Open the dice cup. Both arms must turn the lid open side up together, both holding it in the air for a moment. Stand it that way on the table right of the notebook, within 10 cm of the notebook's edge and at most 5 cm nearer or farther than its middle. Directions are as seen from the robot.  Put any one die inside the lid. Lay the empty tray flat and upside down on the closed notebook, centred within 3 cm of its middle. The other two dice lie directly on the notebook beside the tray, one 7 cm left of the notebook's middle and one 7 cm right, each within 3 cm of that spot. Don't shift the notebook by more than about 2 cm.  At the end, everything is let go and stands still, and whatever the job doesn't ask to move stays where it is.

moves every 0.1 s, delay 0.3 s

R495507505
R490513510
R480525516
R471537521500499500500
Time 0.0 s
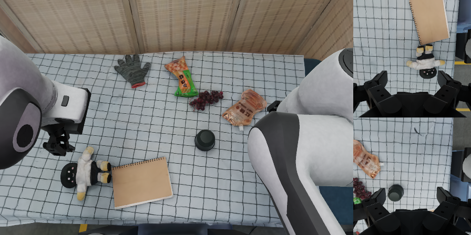C568 R559643292500600500496500400085e555559174 L435642298498600500493500400085e430559179

R460552526
R454563529499499501500
R451570531498499501500
R451573532498498501500
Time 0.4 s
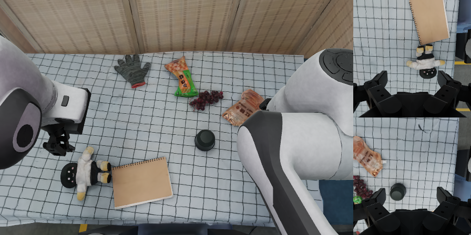C568 R555648297501600501497501400085e555557180 L435642298498600500493500400085e430559179

R452575531
R454575531498499501500
R460568528
R466562526
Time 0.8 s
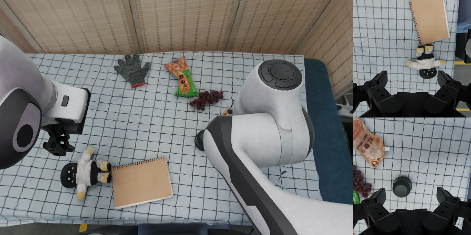C568 R542666305501600502501502400085e554552198 L435642298498600500493500400085e430559179

R477551520
R484543516
R490533511
R494526508
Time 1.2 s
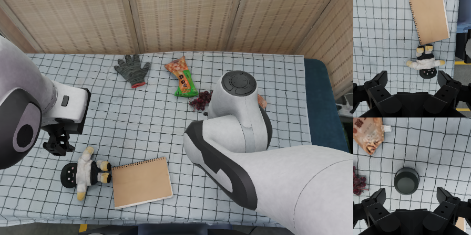C568 R531685311500600500502500400085e552551220 L435642298498600500493500400085e430559179

R496517504
R497510502
R498506501
R498503502
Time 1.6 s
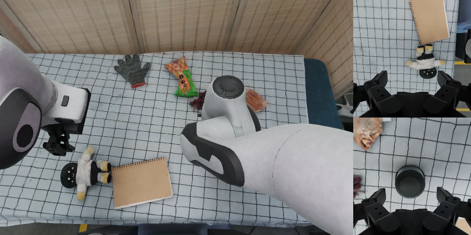C568 R528694314500600499502499400085e551553231 L435642298498600500493500400085e430559179

R498503502
R498503502
R498503502
R498503501
R498503500
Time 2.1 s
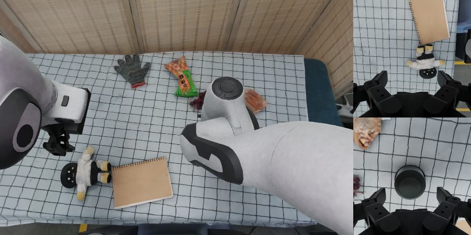C568 R528695314500600499502499400085e551553233 L435642298498600500493500400085e430559179

R499502500
R499501500
R500500500
hold
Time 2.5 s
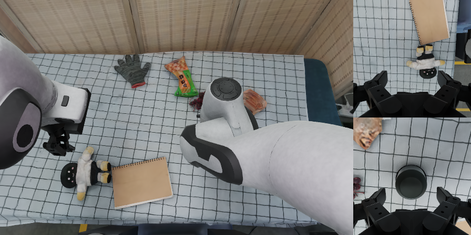C568 R528696314500600500501500400085e551554233 L435642298498600500493500400085e430559179

R499510501
R498521502
R498529502
R498533501
R500529501
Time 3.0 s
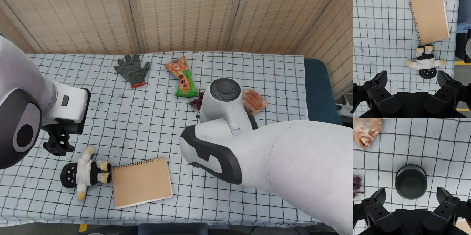C568 R528696314501600500501500400085e551554234 L435642298498600500493500400085e430559179

R501524502
R502514502
R503507501
R503502501
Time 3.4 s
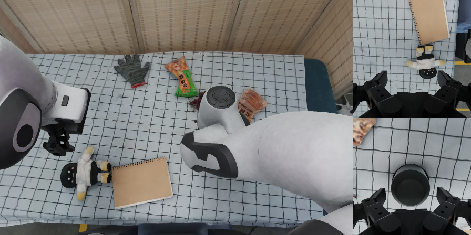C568 R527705314500600500501500400085e551557242 L435642298498600500493500400085e430559179

R503499502
R503499502
R503499501
R502499501
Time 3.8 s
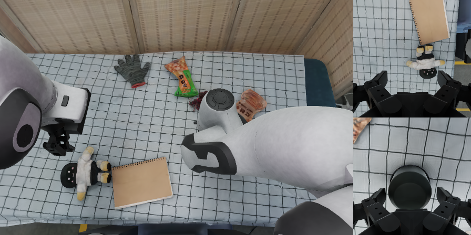C568 R527708313500600499501499400085e550558245 L435642298498600500493500400085e430559179

R502499500
hold
hold
hold
hold
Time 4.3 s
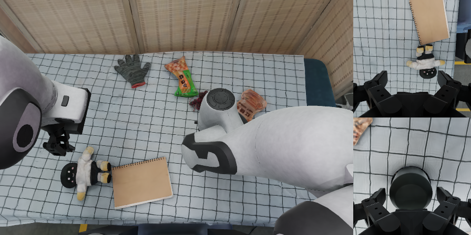C568 R527708314500600500501500400085e550558245 L435642298498600500493500400085e430559179

R500499500500499500460
R500499500500499500460
R500498500500499500460
R500498500500500500460
R500499499500500500460 L506504501499500498500
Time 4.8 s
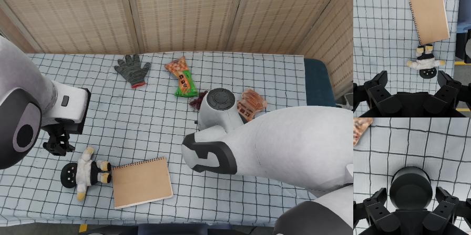C568 R527708314500600500501500400082e550558245 L435642298498600500493500400085e430559179

R500499499500500500460 L512508502498500496500
R501495498500500500460 L523515503495499491500
R501492497 L531521505493499486500
R501486497 L540527507490499479500
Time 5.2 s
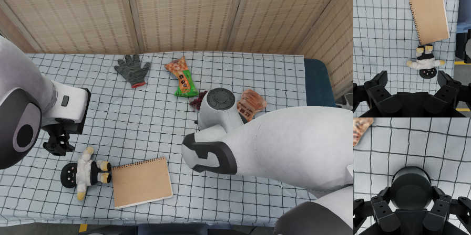C568 R527708314500600500501500400067e550558245 L435642298499600500493500400085e430558180

R501481496 L546531510489498473500
R501473494 L546531511488497469500
R501466492 L545531512489496467500
R499458490498499508490 L542529513491495467500
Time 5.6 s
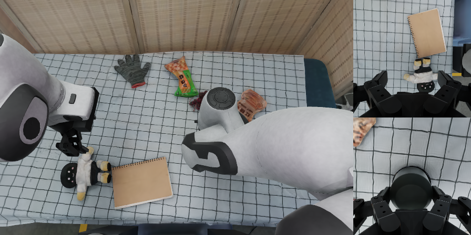C568 R527707315500600501501501400067e550557243 L444647298513599494495495400085e429556185

R497452489498499515490 L540527513492495467500
R495454487498499526490 L539526512495494467500
R496459486498499533490 L538525512497494468500
R495466486499498538490 L537526510499494468500
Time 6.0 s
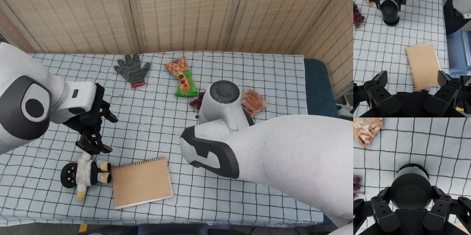C568 R526698316497600501500501400067e551555236 L458655300546587485497485401085e425552198

R495471488499498540490 L537527508500493469500
R493475491500498541490 L538527506502494468500
R489476494500498542490 L539527505504495468500
R486475497501499543490 L541527505506495467500
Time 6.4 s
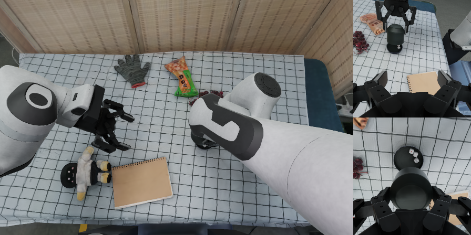C568 R524688314470595500500499400067e552552226 L468659303571569487498482402085e424551210

R485475500501499544490 L542528507508495467500
R485477502502500544490 L546531508509496468500
R486479504501500544490 L549534509511497469500
R486480504501501544490 L548533511510498476500
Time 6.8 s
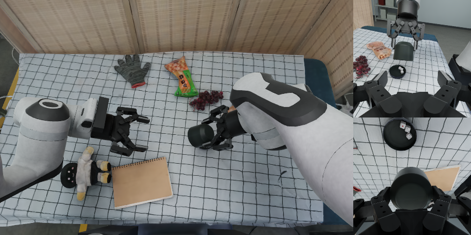C568 R522680309431572498501498400067e557552227 L482666304593537495500487401085e428552229

R485479505501501545490 L547531511509500481500
R485479505502501541490 L541524510506501489500
R485479504502502537490 L535516509504501493500
R490485507502502526490 L527508507503500496500
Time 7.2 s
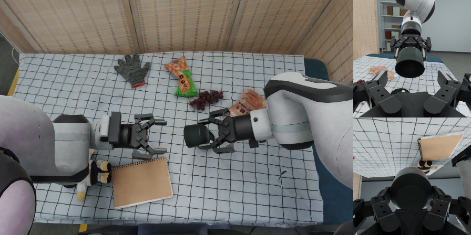C568 R517672307407537497502497400067e561555236 L496673305600508502502495400085e437559251

R494490509502502516490 L522503505502500497500
R498492511503502509490 L514501503
R499491511503502507490 L509501502
R500491510503502506490 L505502501
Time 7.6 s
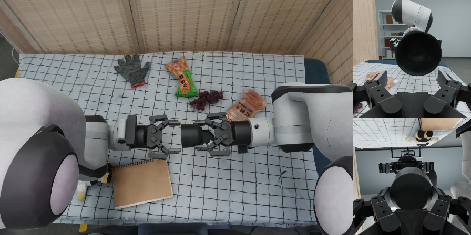C568 R513668305400507497503497400067e564560248 L506678307600502501501499400085e443566261

R500492509502503505490 L503502501
R500496507502502504490 L503503501
R500498504501501503490 L503503501
L503502500
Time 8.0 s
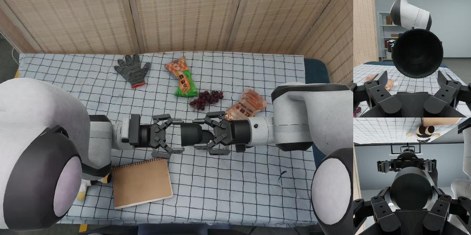C568 R513667306400503497503498400067e565561251 L508677307600501501501499400085e444566261

L503502500
L502501500
hold
hold
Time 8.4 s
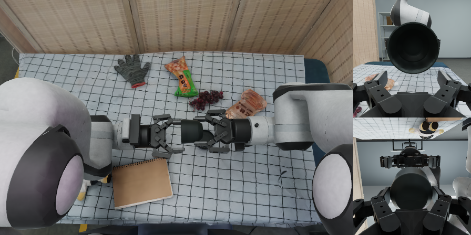C568 R513666307400500498502500400067e565562252 L508678307600501501501499400085e445566262

hold
hold
hold
L500493500
